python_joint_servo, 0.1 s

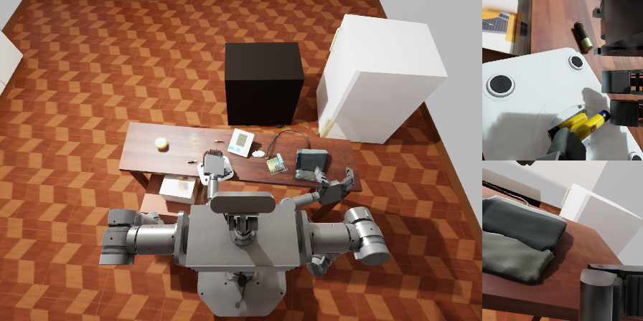R joints -111 104 -141 105 51 117 128, 361 -437 116, 94 -2 -35, 12 95 27, 123, tips -60 -29 152, -103 -170 146, -78 -189 142, -6 -90 64. L joints -96 -94 -35 76 -89 56 -74, 451 147 30, 9 16 -98, 90 41 15, 34, tips -57 87 124, -64 133 124, -35 143 124, -11 105 32. Camera -151 7 1247, 46 -1 -89, -1 -100 0
right.servo_j([-1.931, 1.816, -2.466, 1.826, 0.898, 2.035, 2.228])
right.gripper.move(0.123)
right.move_thumb(-0.060, -0.029, 0.152)
right.move_index(-0.103, -0.170, 0.146)
right.move_middle(-0.078, -0.189, 0.142)
right.move_ring(-0.006, -0.090, 0.064)
left.servo_j([-1.667, -1.643, -0.610, 1.328, -1.551, 0.978, -1.288])
left.gripper.move(0.034)
left.move_thumb(-0.057, 0.087, 0.124)
left.move_index(-0.064, 0.133, 0.124)
left.move_middle(-0.035, 0.143, 0.124)
left.move_ring(-0.011, 0.105, 0.032)

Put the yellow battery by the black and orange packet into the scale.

right.move_thumb(-0.060, -0.028, 0.152)
left.servo_j([-1.667, -1.640, -0.610, 1.325, -1.549, 0.977, -1.299])
left.gripper.move(0.032)
left.move_thumb(-0.056, 0.087, 0.124)
left.move_index(-0.063, 0.133, 0.123)
